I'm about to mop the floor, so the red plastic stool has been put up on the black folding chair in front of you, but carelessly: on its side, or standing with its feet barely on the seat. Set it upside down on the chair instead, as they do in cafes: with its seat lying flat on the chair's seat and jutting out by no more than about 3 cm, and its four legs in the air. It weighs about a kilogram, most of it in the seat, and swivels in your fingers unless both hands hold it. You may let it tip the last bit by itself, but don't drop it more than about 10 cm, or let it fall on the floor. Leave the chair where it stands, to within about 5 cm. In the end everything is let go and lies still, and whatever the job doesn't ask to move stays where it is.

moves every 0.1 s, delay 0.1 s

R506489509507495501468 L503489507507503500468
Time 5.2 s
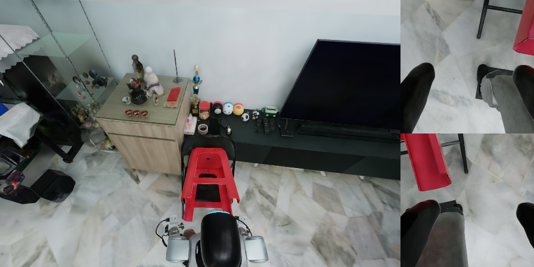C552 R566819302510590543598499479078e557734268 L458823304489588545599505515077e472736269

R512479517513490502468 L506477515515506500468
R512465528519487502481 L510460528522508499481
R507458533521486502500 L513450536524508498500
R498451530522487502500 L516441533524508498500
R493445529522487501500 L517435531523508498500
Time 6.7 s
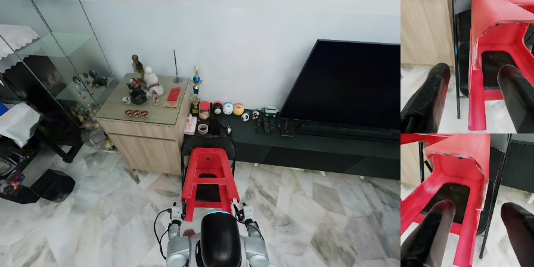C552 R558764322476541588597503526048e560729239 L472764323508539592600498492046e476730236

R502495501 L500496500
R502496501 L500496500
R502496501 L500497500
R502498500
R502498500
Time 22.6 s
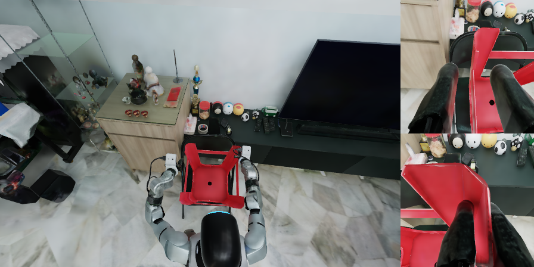C552 R563729393498544590600508498009e563701307 L470705366516543589599491486031e449705294

R498494506508499499500 L496499501
R499494504505499499500 L497500500
R497494502503499499500 L498500500
R497494502503499500500
R497494502503499500500
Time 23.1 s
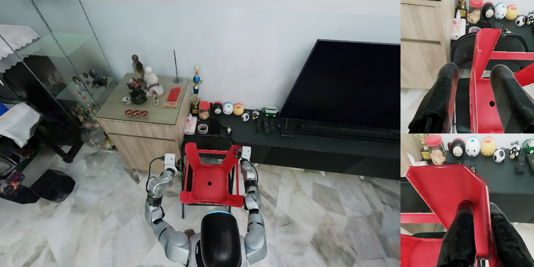C552 R563729394499539592600508498009e562702307 L469705366515543589599491488031e448705294

R497494502503499500500
R497494502503499500500
R498494502
R498495502
R498496502
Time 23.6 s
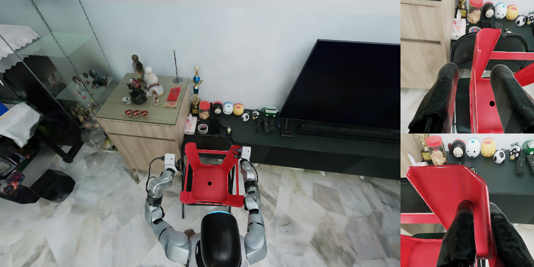C552 R563729394499538592600508498009e562702307 L469705366515543589599491488031e448705294

R499496502
R500497501
R500497501
R500497501
R500498501
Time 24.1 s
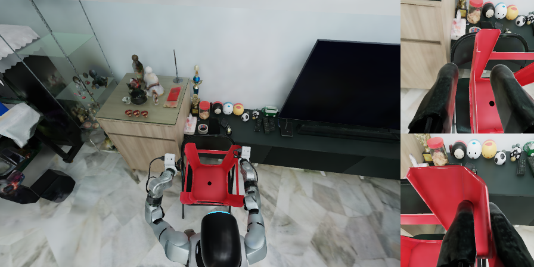C552 R562728394498537593600508499009e562702307 L469705366515543589599491488031e448705294

R500498501
R500498500
R501498500500500500532
R500498500500499500532
R502506498498500500520
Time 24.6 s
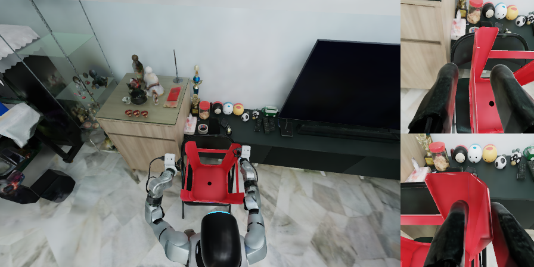C552 R562726395498535594600508499020e562702307 L469705366515543589599491488031e448705294

R504512497497501500500
R504510497497501500500
R503508497
R500503499
R501491493
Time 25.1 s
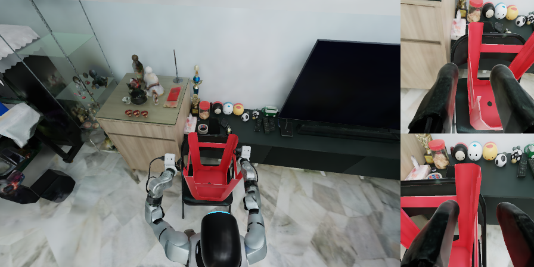C552 R562727394497536593600508500039e563702306 L469705366515543589599491488031e448705294

R503480486
R498470482
R495465482
R498466481
R500468480
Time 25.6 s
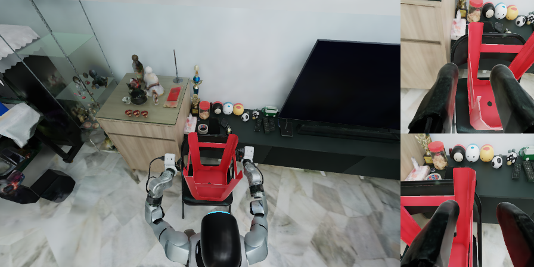C552 R564719388499537593600506499039e570706302 L469705366515543589599491488031e448705294

R500479487
R500490494
R501498499
R503499499
R503499499
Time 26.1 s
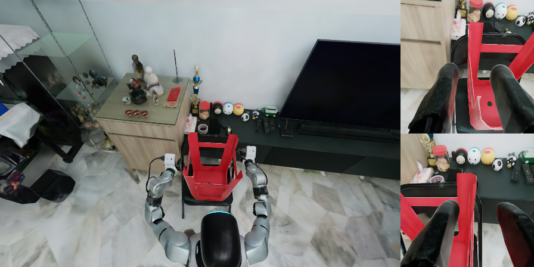C552 R564712384497537593600506500039e573706300 L469705366515543589599491488031e448705294

R503499500
R502499500
hold
hold
hold
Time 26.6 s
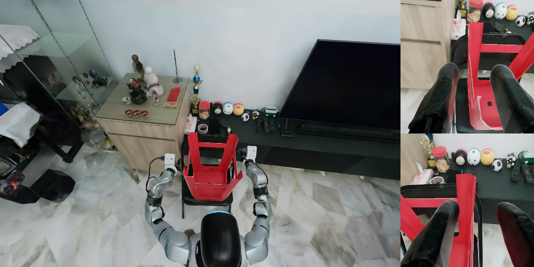C552 R564712384497536593600507500039e573706300 L469705366515543589599491488031e448705294

hold
hold
hold
hold
hold
